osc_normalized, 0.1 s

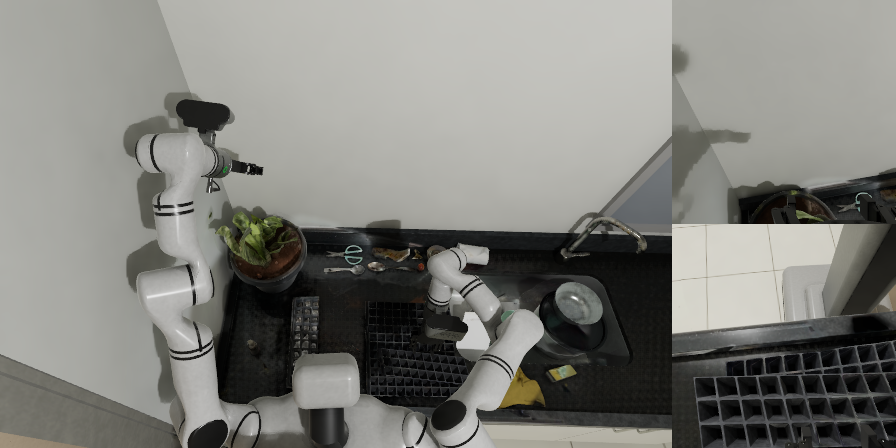R 252 -253 142, -36 4 -93, 8 100 1, 46. L 520 220 592, 61 -9 -79, -15 -99 0, 62. Camera -91 -10 1283, 56 2 -83, 3 -100 0

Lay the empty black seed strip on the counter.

[-0.034, -0.003, -0.028, 0.000, 0.000, 0.000, -0.46, 0.000, 0.000, 0.000, 0.000, 0.000, 0.000, -1.00]
